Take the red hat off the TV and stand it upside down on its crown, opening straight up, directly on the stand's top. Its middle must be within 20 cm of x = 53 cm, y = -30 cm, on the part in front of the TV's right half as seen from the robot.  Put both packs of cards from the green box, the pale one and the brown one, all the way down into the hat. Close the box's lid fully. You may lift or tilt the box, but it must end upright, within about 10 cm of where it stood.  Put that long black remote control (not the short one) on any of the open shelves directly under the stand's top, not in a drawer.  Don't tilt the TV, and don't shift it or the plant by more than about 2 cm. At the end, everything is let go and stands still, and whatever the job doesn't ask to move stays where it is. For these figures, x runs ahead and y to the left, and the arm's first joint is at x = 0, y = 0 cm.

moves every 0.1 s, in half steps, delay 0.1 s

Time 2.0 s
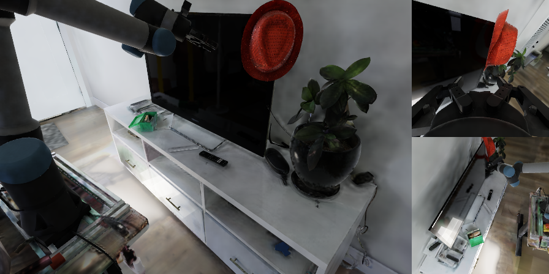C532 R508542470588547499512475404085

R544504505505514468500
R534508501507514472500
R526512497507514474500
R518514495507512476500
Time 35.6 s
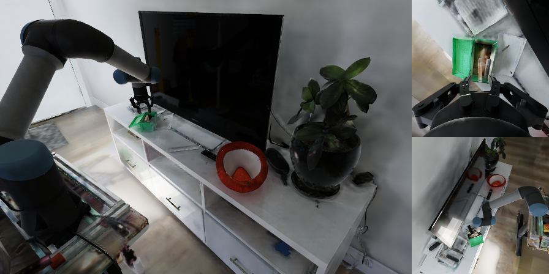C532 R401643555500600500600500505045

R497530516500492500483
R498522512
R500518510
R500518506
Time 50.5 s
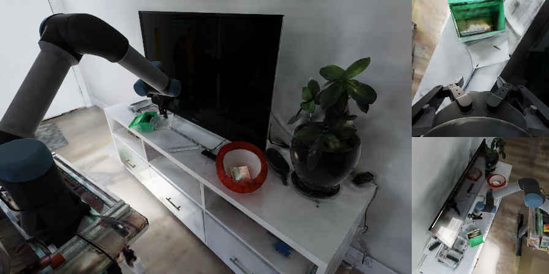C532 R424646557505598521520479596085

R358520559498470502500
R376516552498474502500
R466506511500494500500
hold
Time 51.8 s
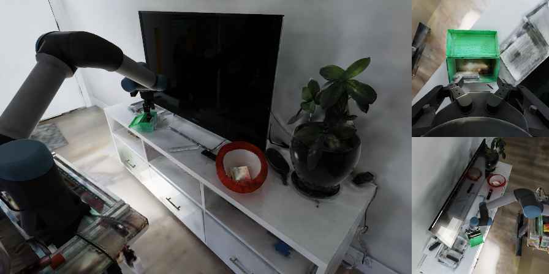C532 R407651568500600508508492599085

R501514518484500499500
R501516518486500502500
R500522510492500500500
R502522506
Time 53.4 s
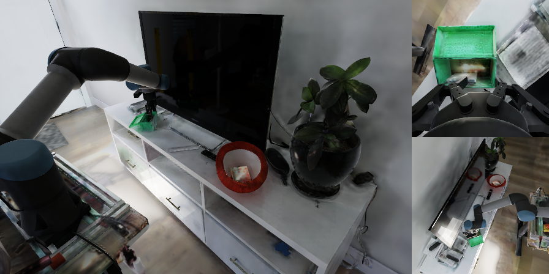C532 R408657573500600500509500600068

R502496512500500500484
R500498512500500500492
R500498508500500500492
R500502504
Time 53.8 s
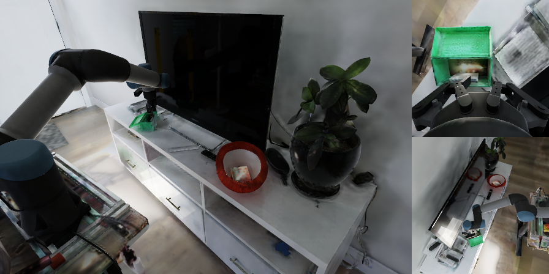C532 R408656575500600500509500600052

R500494500
R500486500
R500480498500500500517
R500476498500500500517
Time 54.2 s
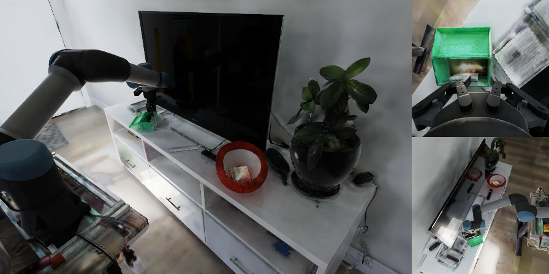C532 R408655575500600500509500600052

R500474496500500500533
R500472496500500500521
R502478498502500500517
R502486500502500500506
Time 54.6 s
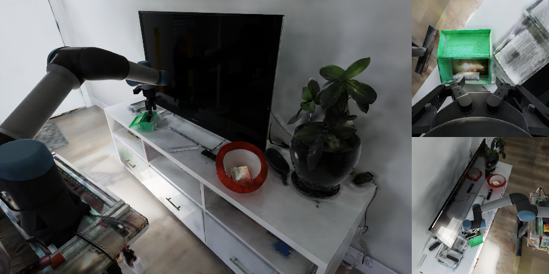C532 R408652574500600499509501600084

R502490502
R502490502
R502490502
R502492502
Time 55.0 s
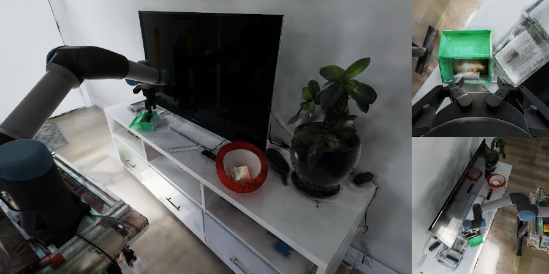C532 R408651574500600500508500600085

R502496502
hold
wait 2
R500500488
R499502476
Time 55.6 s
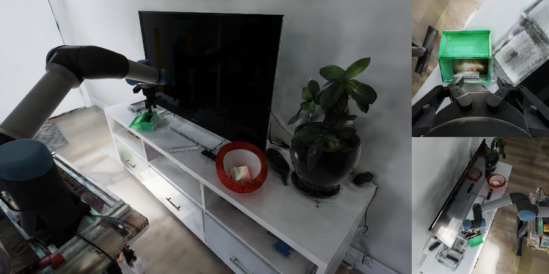C532 R408651574500600500509500600085

R499504466
R499504468
R499504472
R497504476
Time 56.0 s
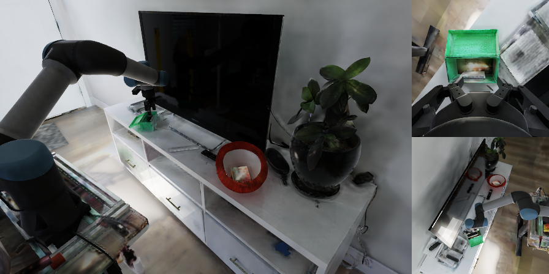C532 R408651568500600500509500600085

R499504476
R499510478
R499514480
R498522488
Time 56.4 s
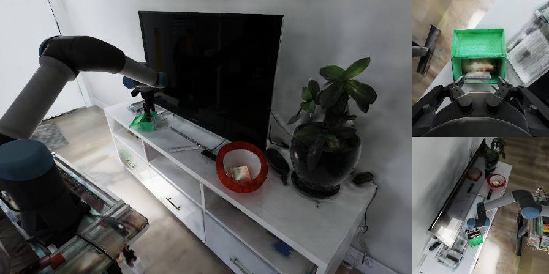C532 R407653564500600500509500600085

R500524492
R500528498
R500532496
R498534496
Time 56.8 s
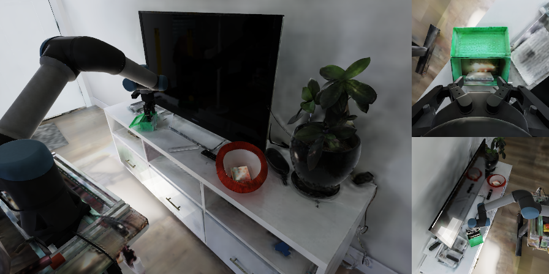C532 R407656564500600501509499600085

R498534496
R498534496
R498534496
R498524496498498500460
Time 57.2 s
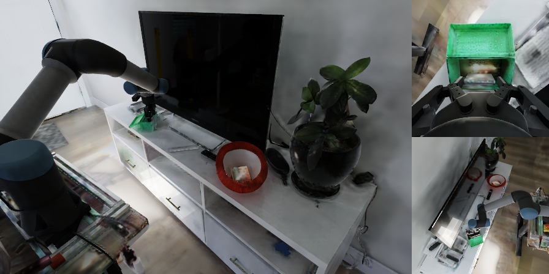C532 R407660564500600501509499600085

R498516498498498500460
R498510498498500500460
R498512498498500500460
R498512496498500500460
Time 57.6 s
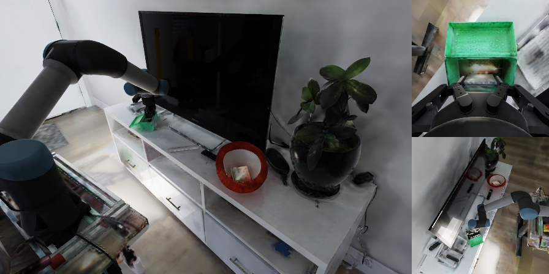C532 R408661564500600500508500600074

R498512496498500500460
R496510496
R496510496
R496510496
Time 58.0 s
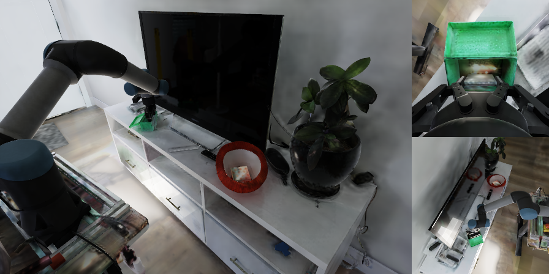C532 R408661564501600500508500600074

R498510496
R498498496
R496486496
R496476496
R498468498
R500466498
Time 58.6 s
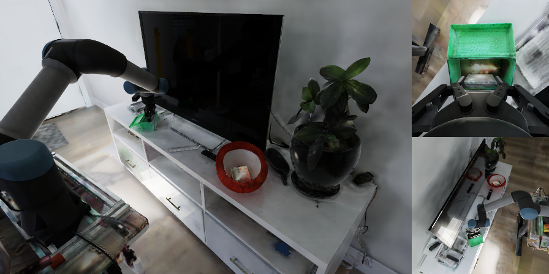C532 R407657563500600499508501600074

R500466498
R498468498
R500468496
R500468494
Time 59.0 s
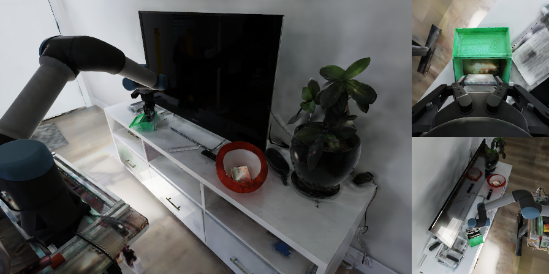C532 R407653563500600499508501600074

R498466490
R498464486
R499462484
R501462484
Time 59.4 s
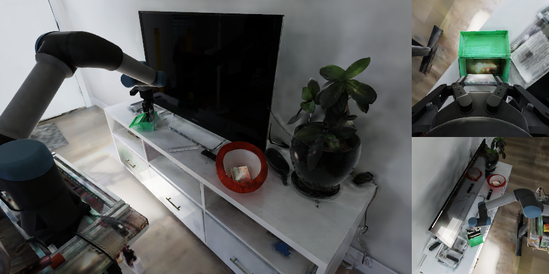C532 R407648561500600499508501600074

R500462486
R501464484
R500470488
R502480492
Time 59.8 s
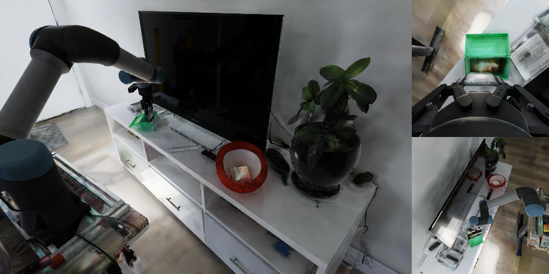C532 R406643558500600499508501600074

R502488498
R502492500
R502492500
R502494500
R502494500
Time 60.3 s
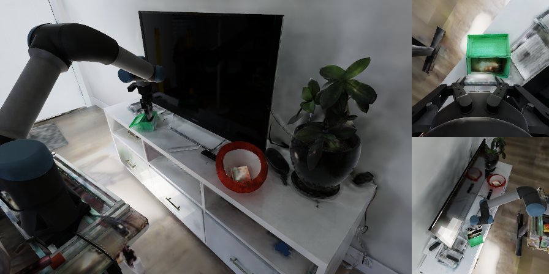C532 R407642558500600499508501600074

hold
hold
hold
hold
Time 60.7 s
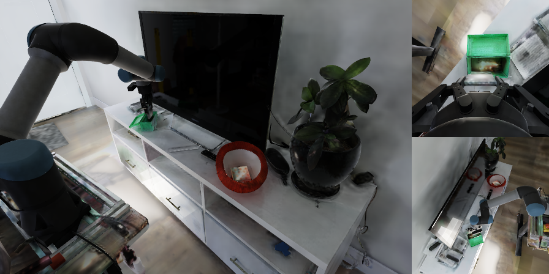C532 R407642558500600499508501600074

R512500498502500500490
R548498490504498498490
R601496473508496496490
R656492453512494492490
R698488430514494488490
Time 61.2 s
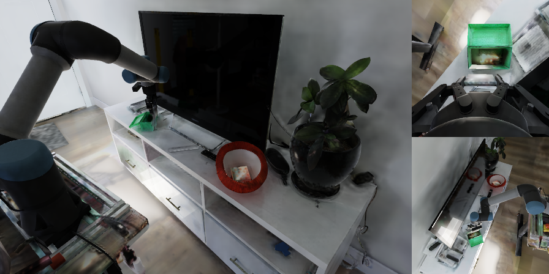C532 R426641552503600505506495600074

R729482403517492485490
R750478370515492478490
R758474336515490474490
R666482387509494482490
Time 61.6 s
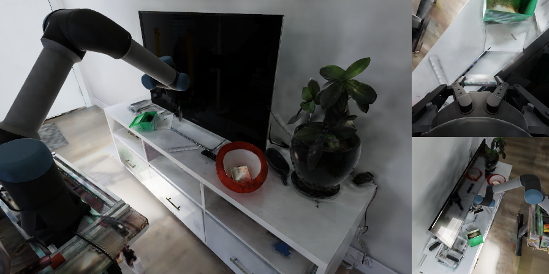C532 R465638533514598514500486599074

R658480367507494480490
R665474335505494474490
R647478347503496478490
R629472340501496476490
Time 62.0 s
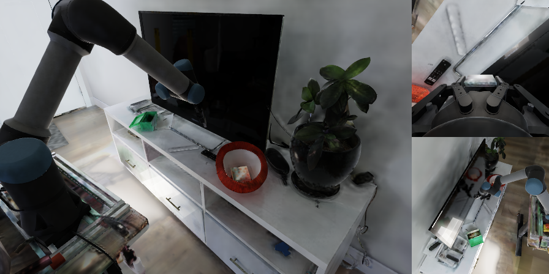C532 R495634504527595518494483598074

R622470316497496474490
R649460241493496464490
R616458250489496466490
R584460269485498469490
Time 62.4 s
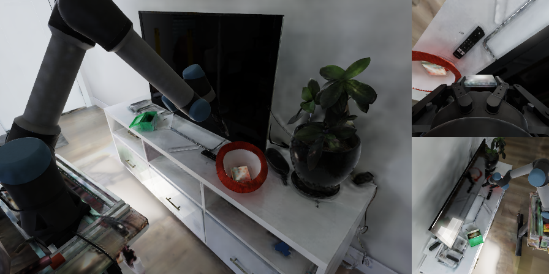C532 R516628468543589515490488599074

R557464296485498473490
R536470331485500479490
R518476373489500484490
R509484422492500492490
